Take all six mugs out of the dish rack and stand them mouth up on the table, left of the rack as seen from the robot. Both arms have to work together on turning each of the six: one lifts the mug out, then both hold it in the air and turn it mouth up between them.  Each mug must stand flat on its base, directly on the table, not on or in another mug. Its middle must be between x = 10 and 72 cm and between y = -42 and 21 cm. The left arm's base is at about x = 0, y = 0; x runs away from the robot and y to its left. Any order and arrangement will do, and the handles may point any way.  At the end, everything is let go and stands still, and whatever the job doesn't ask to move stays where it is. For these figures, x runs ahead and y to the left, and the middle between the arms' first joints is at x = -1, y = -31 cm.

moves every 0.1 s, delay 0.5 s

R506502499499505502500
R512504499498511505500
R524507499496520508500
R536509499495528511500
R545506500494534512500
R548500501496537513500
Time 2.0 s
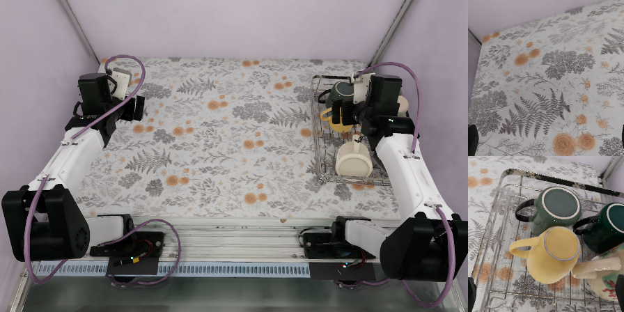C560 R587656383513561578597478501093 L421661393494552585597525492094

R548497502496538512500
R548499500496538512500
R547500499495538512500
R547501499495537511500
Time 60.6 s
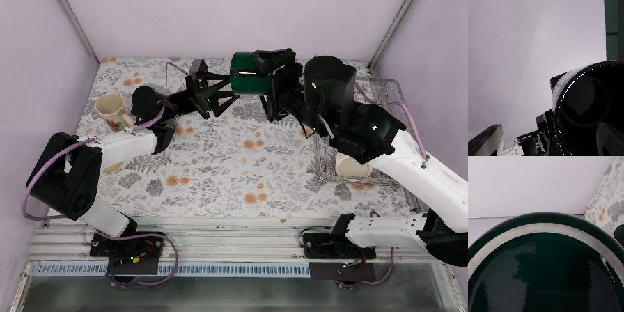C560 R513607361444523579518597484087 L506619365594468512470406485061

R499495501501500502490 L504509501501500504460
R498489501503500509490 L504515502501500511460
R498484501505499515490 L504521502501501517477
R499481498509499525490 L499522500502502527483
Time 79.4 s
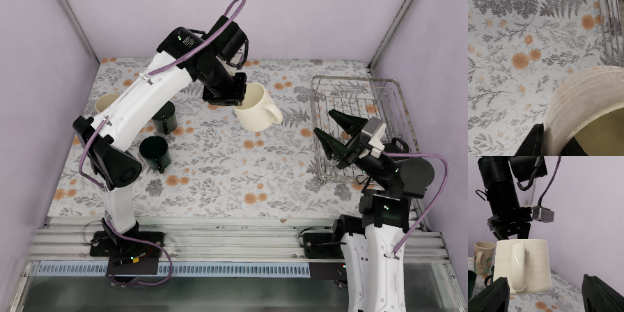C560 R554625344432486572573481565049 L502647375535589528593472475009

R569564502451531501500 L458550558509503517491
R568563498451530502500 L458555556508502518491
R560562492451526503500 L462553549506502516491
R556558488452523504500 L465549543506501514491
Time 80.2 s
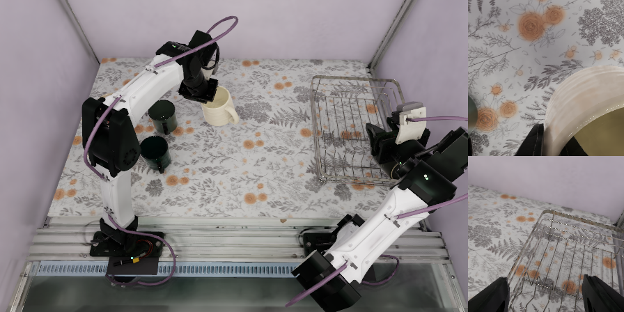C560 R592638352490541590598488517049 L477676403508593536596503471009

R541544486458509514500 L494519507
R534535489465507514500 L493520505
R516528486475505513500 L493520505
R501524482481504512500 L493519504
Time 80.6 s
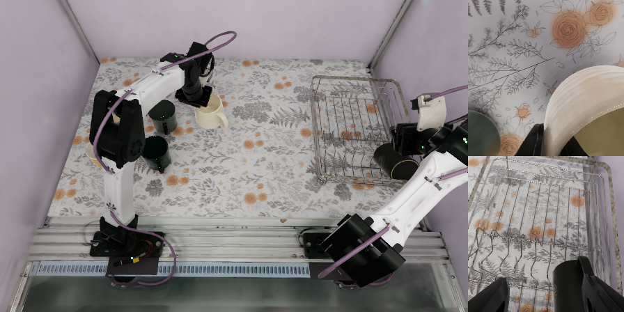C560 R612646353505571570599490503049 L472689409502593537595510470009

R488523478485503511500 L493518503501499501491
R485519478488503511500 L492518502500499502491
R486518480489503511500 L492513502
R486517480489503511500 L492510502
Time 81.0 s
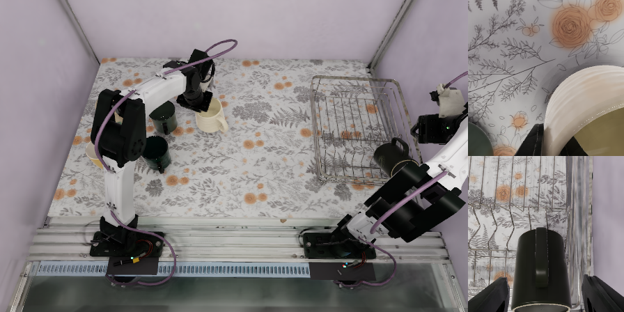C560 R628652357506588547600495498049 L472694409502593537595510470009

R486517481489502511500 L492508501
R486517482490502511500 L492508501
R487516482490502511500 L492508501
R487516482490502510500 L492508501
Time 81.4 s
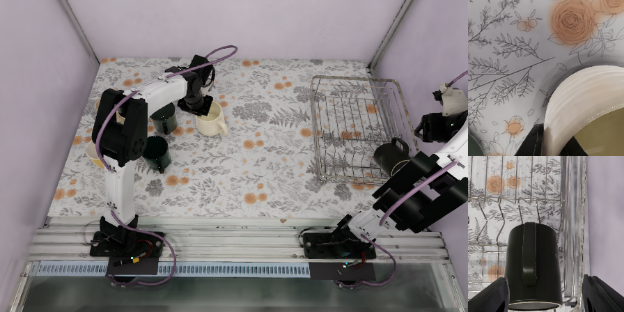C560 R629654356506590544600495497049 L472698409502593537595510470009

R486516482490502510500 L492508501
R487516483490502511500 L493508501
R487516483490502511500 L493508501
R487516482490503511500 L493508501
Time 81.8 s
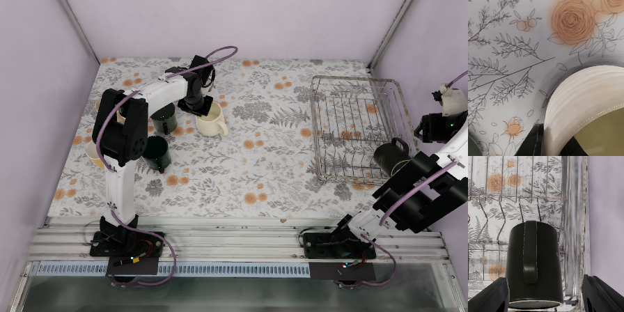C560 R629654356505590543600495498049 L472698409502593537595510470009

R487517483490502511500 L493508501
R487517483490502511500 L493508501
R487517483490502511500 L493508501
R487517483490502511500 L493508501
R487517483490503511500 L493508501
R487516484491502510500 L493508501
R489515486492502509500 L493508501
R490513488493502508500 L493508501
R490513488493502508500 L493508501
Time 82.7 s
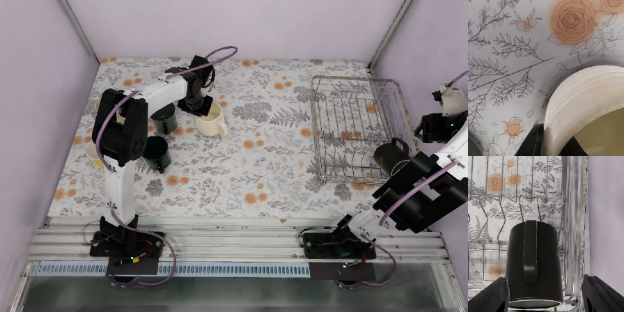C560 R628654356505590543600496498049 L472698409502593537595510470009

R490513489493502508500 L493508501
R490513489493502508500 L493508501
R491513489493502507500 L493508501
R491513489493502507500 L493508501
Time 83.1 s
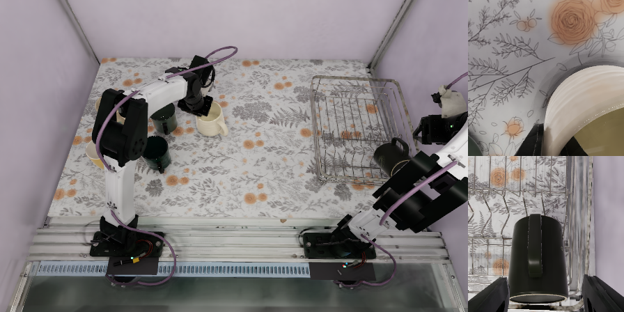C560 R628654354503591541600498497049 L472698409502593537595510470009

R491513489493502507500 L493508501
R491513489494502508500 L493508501
R493529500493501505500 L493508501500499501537
R496545511493501501500 L493508501500499501537
R495554515493500501500 L492508500499499502532
R495551517496500501500 L491508494496500503500
R498541514 L491504489494500504500
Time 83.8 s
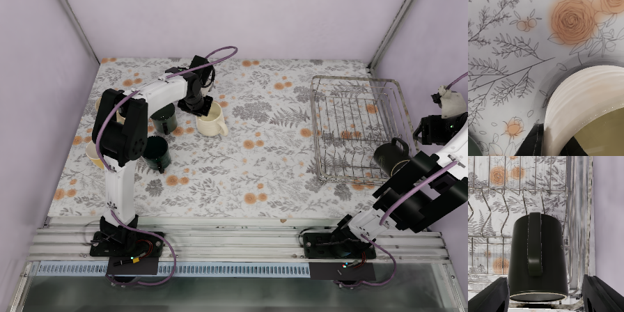C560 R628655354503591540600498497049 L472698409502593537595510469009

R498537511498502502500 L490499486493500505500
R497533509498502502500 L490485486492500504500
R495530507497501503500 L491469486493500504500
R494527504497501503500 L497454493498498499500
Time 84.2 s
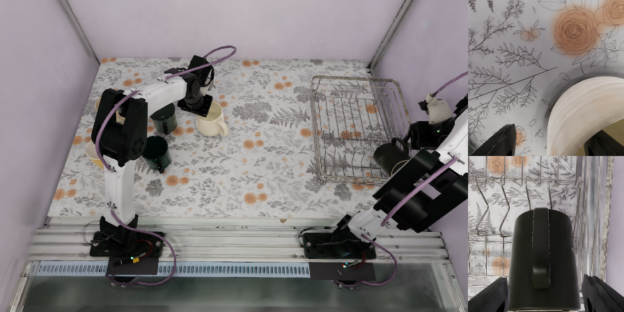C560 R626667356501594535600499499049 L472698411503591540595510470045

R493524502497501504500 L502447497501496494500
R492519500496501504460 L506452493504493486517
R491516498496501504460 L510455490507490479517
R491513497496501504464 L511461484508488474511
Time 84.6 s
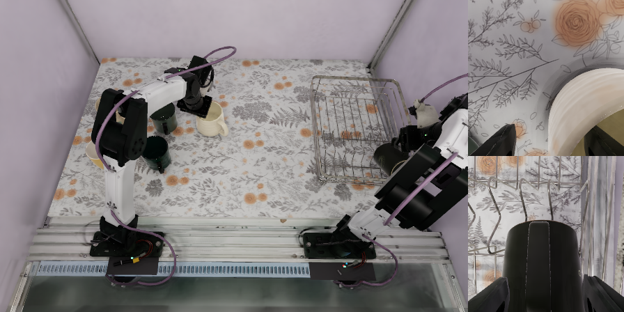C560 R626675359502594535600499498049 L471696409502593537595510470045

R492513495496501504486 L511470481508487472500
R492514494493501504486 L513477480507487471500
R492514494491502504486 L514480481507488470500
R491515495486503504490 L516479481506489469500
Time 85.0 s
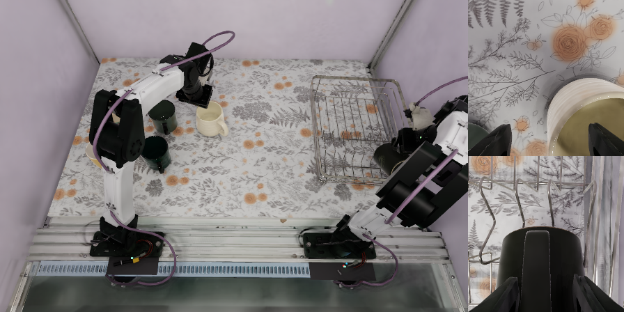C560 R626678360501594535600499498015 L474684411508590543596504474061

R491516496481503505490 L517477481505491468500
R490517499476502505490 L518474481505492467500
R490518499474502505490 L519474480504494467500
R489513499475501505490 L518475480503495466500
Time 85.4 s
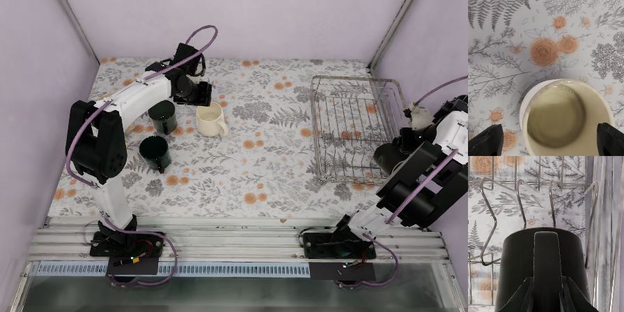C560 R626678360501594535600499498015 L476677404524582552597482484062

R488508497477501506490 L519474480503496466500
R487495494484500506490 L519474478502498466500
R486481491490500506490 L519474477501499466500
R486462488499499505490 L520472476501502466500
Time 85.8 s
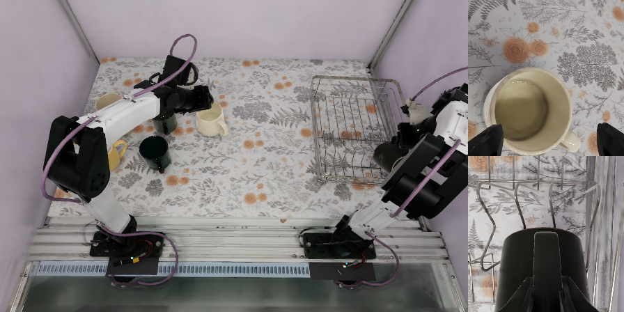C560 R626679364501598522600499497015 L479673398540570559590456491062

R487446487506499504490 L520472475500504466500
R485438485511497503490 L519472474500505466500
R481433482516495503490 L519471474499506466500
R469433481518490501490 L519471472499509467500
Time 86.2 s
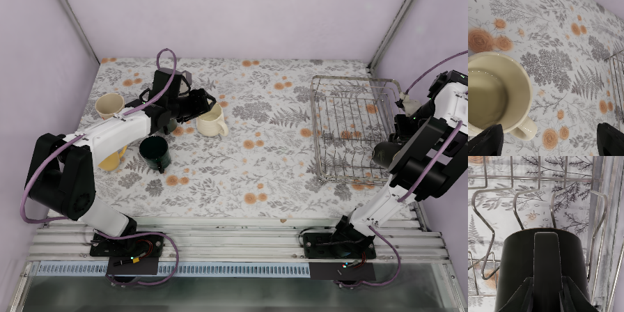C560 R626679366499600509600501498015 L483668392556555563574433493062

R457438481518485500490 L520470470499511467500
R438450483515478499490 L521469467498514468500
R425460486512472499490 L520469465498516469500
R415467490511468499490 L519467465498518470500
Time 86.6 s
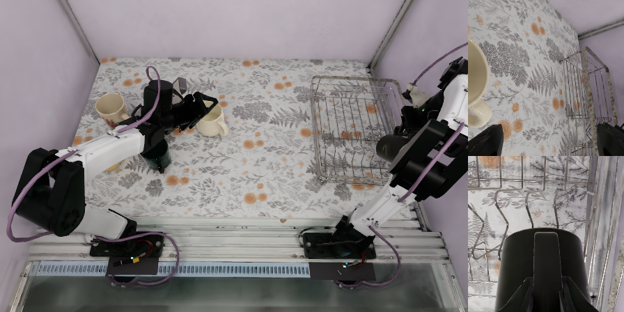C560 R625666366499599517600501499015 L486663385569536563551414493062

R412474489510467501490 L518468463498518471500
R415477488509468501490 L518471462497521473500
R417478488509469501490 L519477461495523475500
R418477489510469501490 L518481462494524478500
